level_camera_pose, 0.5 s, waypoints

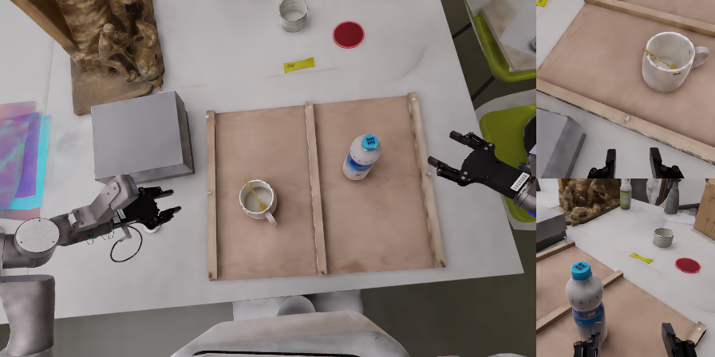R 283 635 216, -69 33 65, 68 -1 73, 61. L -286 711 139, 62 69 36, 46 4 -88, 35. Camera 851, -9 96 25, 100 9 0
R571659304431533565568499573061 L428678285562569536546504412035

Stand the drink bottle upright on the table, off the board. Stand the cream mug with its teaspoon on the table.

R546654304423537552555500583060 L467678280562578491485501401034
